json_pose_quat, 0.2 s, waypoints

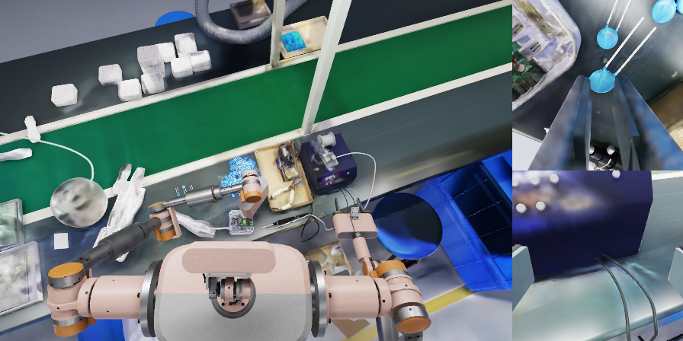R 372 -408 99, 94 2 -35, 2 -100 0, 78. L 357 -57 45, -7 -10 -99, 83 -56 0, 12. Camera -49 -40 1269, 43 -1 -90, 0 -100 1
{"right": {"position": [0.372, -0.408, 0.099], "rotation": [0.004, -0.822, -0.008, -0.570], "gripper": 0.078}, "left": {"position": [0.357, -0.057, 0.045], "rotation": [0.029, 0.880, 0.470, -0.055], "gripper": 0.012}}

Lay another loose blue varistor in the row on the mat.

{"left": {"position": [0.358, -0.056, 0.059], "rotation": [0.030, 0.880, 0.472, -0.054], "gripper": 0.007}}
